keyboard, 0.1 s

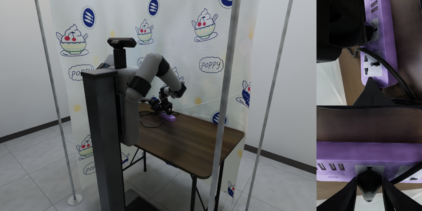R 85 581 1422, 31 94 15, -48 2 88, 33. L 36 586 1484, 77 58 -27, -64 70 -33, 0. Camera 628, 0 34 94, 100 0 0

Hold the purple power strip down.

R> x32
